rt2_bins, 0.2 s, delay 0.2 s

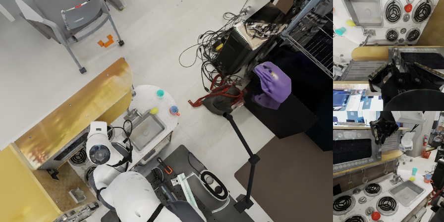R 644 38 429, 49 3 -87, -7 100 0, 28. Camera 284 -105 1478, 21 -17 -96, -64 -77 0

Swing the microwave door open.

0 128 127 128 128 128 129 255
